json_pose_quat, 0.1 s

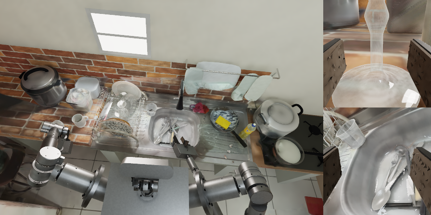R 351 -157 137, 87 35 -35, 12 -84 -53, 56. L 367 666 79, 100 8 1, 8 -100 0, 49. Camera -124 -40 1328, 51 1 -86, 6 -100 3
{"right": {"position": [0.351, -0.157, 0.137], "rotation": [0.270, -0.817, 0.093, -0.501], "gripper": 0.056}, "left": {"position": [0.367, 0.666, 0.079], "rotation": [0.029, -0.703, -0.027, -0.710], "gripper": 0.049}}

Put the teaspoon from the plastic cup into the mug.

{"left": {"position": [0.354, 0.664, 0.087], "gripper": 0.050}}
